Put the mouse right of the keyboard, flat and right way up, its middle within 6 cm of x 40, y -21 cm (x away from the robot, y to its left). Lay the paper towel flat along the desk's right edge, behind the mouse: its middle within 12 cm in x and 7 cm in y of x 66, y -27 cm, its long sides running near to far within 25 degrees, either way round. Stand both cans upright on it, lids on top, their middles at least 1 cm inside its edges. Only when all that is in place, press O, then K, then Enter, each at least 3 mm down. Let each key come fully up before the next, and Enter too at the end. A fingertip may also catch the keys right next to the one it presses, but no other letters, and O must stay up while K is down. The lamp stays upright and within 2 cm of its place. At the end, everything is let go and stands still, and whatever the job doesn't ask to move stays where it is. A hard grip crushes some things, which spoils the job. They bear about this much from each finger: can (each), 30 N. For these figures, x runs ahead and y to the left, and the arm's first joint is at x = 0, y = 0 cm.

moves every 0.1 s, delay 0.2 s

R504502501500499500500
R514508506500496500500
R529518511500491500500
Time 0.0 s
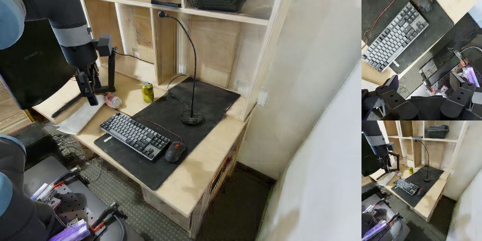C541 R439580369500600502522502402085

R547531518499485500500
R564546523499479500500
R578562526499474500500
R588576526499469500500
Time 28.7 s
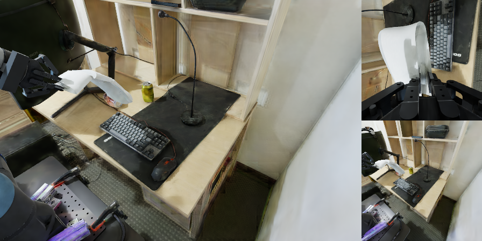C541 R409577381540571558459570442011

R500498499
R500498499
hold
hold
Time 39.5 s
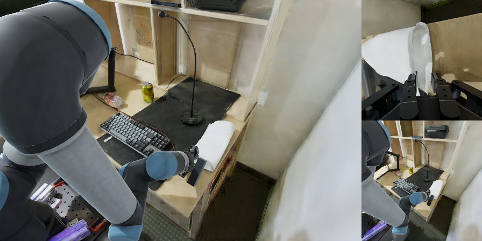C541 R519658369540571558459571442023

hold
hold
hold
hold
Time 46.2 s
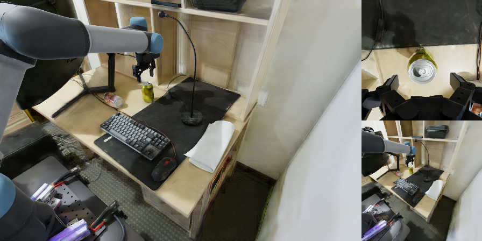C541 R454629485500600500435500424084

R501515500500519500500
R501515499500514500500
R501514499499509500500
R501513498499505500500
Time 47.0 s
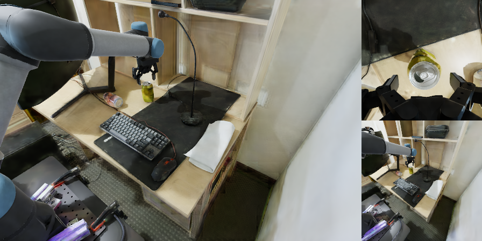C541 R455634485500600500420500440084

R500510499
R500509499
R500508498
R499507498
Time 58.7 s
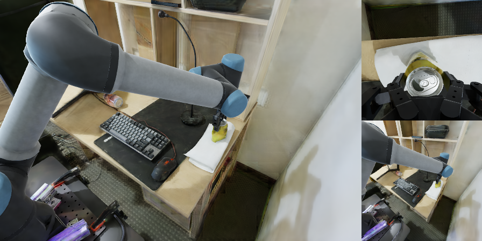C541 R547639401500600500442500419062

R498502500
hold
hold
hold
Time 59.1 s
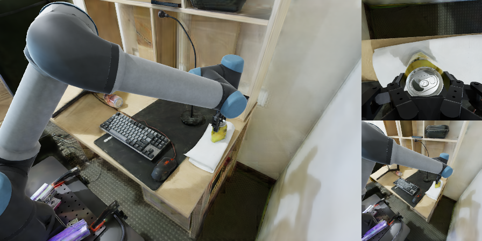C541 R546639400499600500442500419062

R500500500500500500523
R500500500500500500523
R500500500500500500523
R500500500500500500523
R500500500500500500516
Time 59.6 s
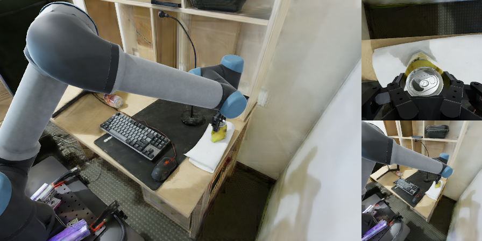C541 R546640400499600500442500419069

hold
hold
hold
hold
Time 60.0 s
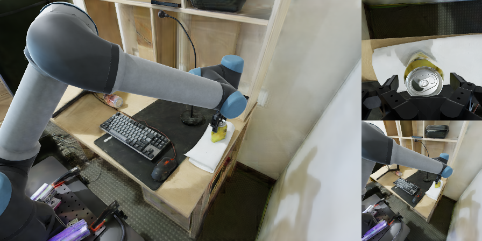C541 R546640400499600500442500419085

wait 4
R500494500
R500489500
R494475499
R488461498500501499500
R471449496500502499500
R455443493500503499500
R439440490500504499500
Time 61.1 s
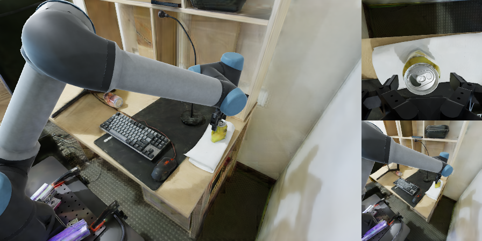C541 R544635400499600500442499419085

R429440488500505499500
R443453490500504499500
R441455490500504499500
R440455490500505499500
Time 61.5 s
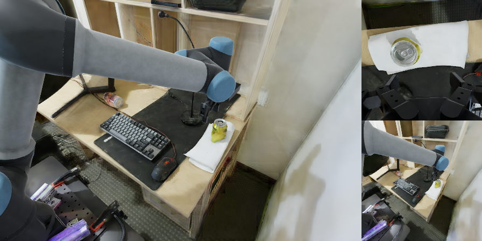C541 R530621398499600500439499421085

R446459491500504499500
R453464492500504499500
R467474494
R480483496
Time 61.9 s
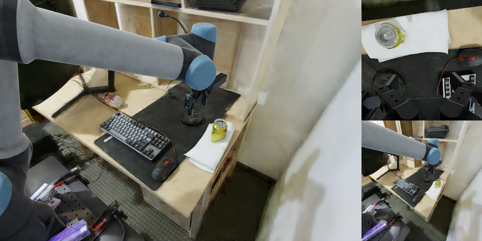C541 R516612395499600499436499423085

R489489498
R494493499
R497495500
R499495500
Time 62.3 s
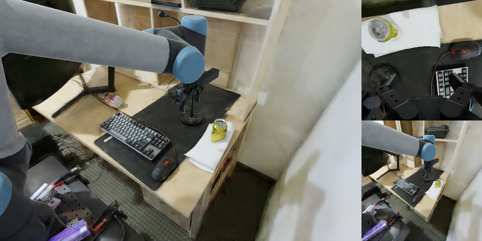C541 R512609395500600499435499424085

R499496500
R500497500
hold
hold
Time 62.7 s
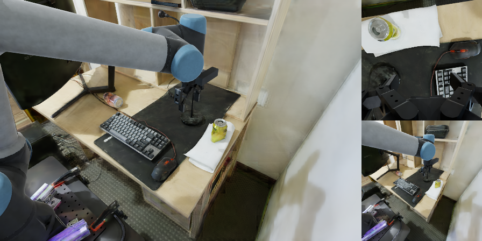C541 R511608395500600499435500424085

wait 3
R498502504
R492505516
R482510533499501501500
R468516555497502501500
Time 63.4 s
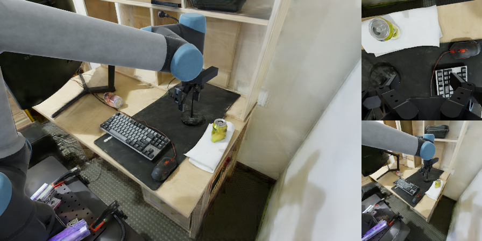C541 R510608396500600500435500424085

R452523576496504501500
R435529594495505500500
R416535608494506499500
R430528586495504499500
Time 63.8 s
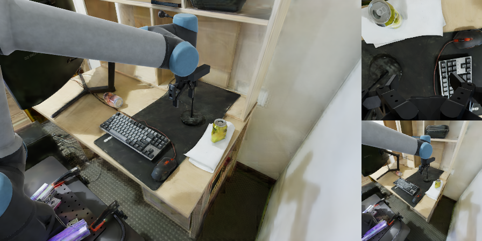C541 R502611409499600497433498426085

R416532591494504498500
R401535594494505497500
R419529574495504497500
R400534580495505496500
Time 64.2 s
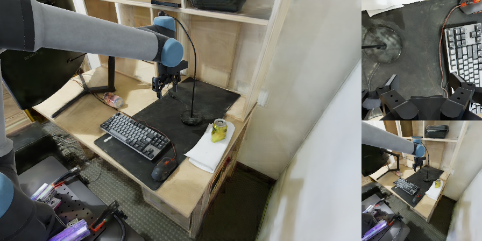C541 R483619432500600492430495428085

R385538580495505495500
R405531563496504496500
R390535564497504495500
R380537560497504494500
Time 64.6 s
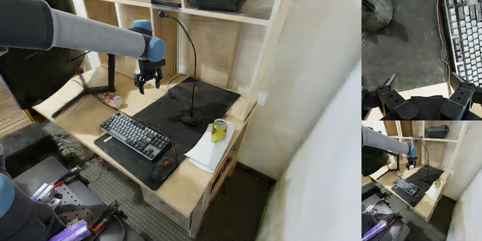C541 R458626451503599488427494432085

R404530546498503495500
R395532543498503494500
R395532537498503494500
R395532533498503494500
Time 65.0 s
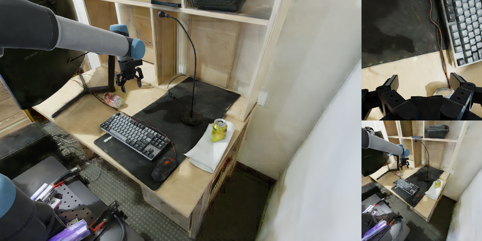C541 R433634464507599486425496434085

R404529527499503494500
R425523519499502495500
R450516512500502497500
R471510507
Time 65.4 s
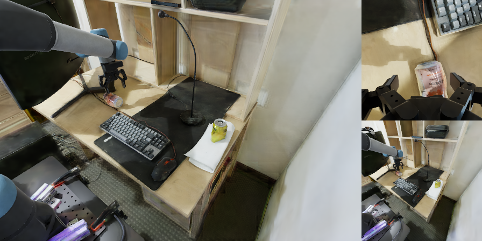C541 R409641472512598484423499436085

R485506504
R493504502
R497503502
R499503501
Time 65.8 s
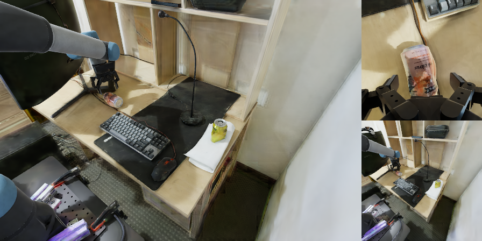C541 R402643473513598484423500436085

R500502501
hold
hold
hold
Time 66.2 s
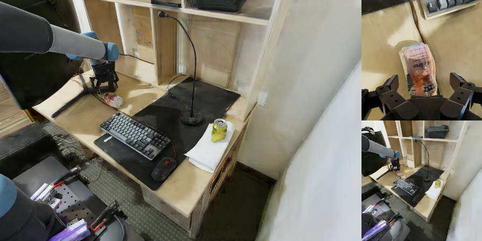C541 R401643473513598484423500437085

hold
R503504500500494500500
R505509499500488500500
R505515499500487500500
R505519498499487500500
R505521497499489500500
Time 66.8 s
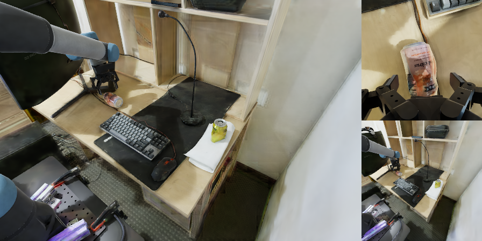C541 R402644474514598485426500432085

R505521497499491500500
R504520496499492500500
R503516496499494500500
R503515496500496500500
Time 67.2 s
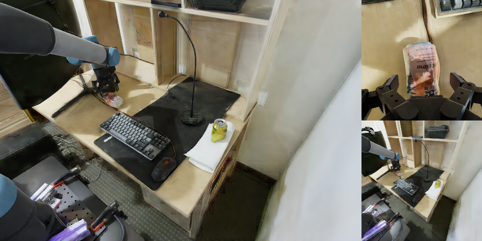C541 R403649474515598486433500426085

R502514497
R502513497
R502513497
R502512497
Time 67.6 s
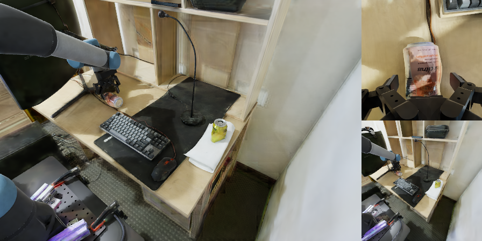C541 R403652474516598487435500424085

R501512496
R501511496
R501510496
R501509497
